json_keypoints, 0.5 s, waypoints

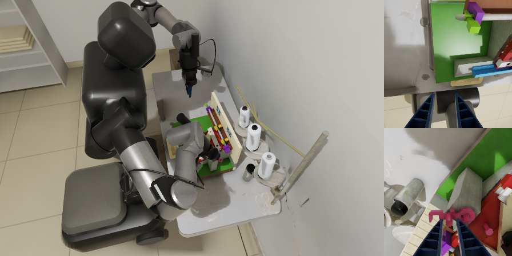R 334 -199 173, 47 3 -88, -60 75 -29, 18. L 293 150 238, -2 -24 -97, 6 -97 24, 25. Camera 115 -677 1085, 14 58 -80, 97 -23 0
{"right": {"points": [277.1, -202.7, 278.7, 344.8, -212.9, 178.3, 322.3, -184.7, 167.4]}, "left": {"points": [295.0, 179.8, 354.4, 294.1, 128.6, 243.6, 291.3, 172.2, 232.6]}}

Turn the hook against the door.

{"right": {"points": [279.7, -202.2, 273.5, 344.6, -208.4, 172.0, 329.4, -189.2, 164.4]}, "left": {"points": [294.9, 179.6, 354.6, 294.1, 128.3, 243.7, 291.2, 172.1, 232.7]}}
